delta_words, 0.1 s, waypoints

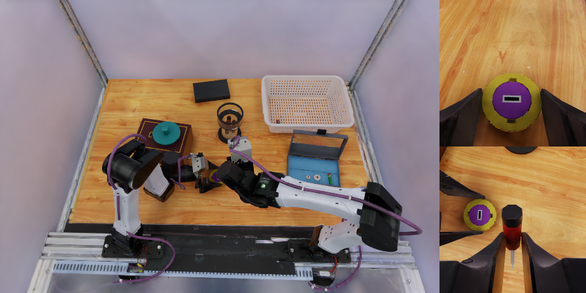R 47 823 394, -14 56 82, 98 -4 19, 17. L -23 942 425, 97 17 16, 15 2 -99, 65. Camera 976, -1 86 50, 100 2 0

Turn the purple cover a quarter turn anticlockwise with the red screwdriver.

R left 34 up 22 away 17 tipaway 17 cw 2 tipleft 4 close 17 L left 3 down 11 near 6 tipnear 3 tipleft 2 close 41
